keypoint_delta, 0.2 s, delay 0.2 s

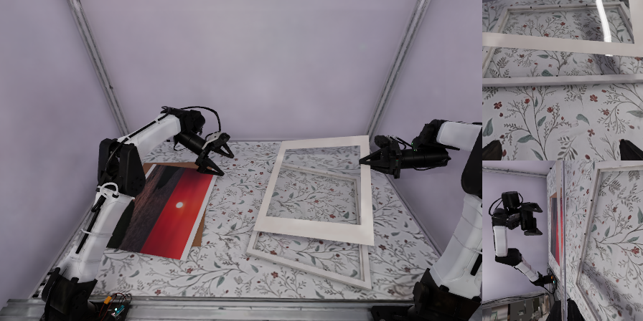R 369 459 543, -91 32 27, 33 94 1, 3. L -62 512 606, 81 53 -26, -32 3 -95, 89. Camera 650, -1 63 77, 100 2 0

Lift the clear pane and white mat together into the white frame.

R511532483500499496495491493 L501500498502492495502498495
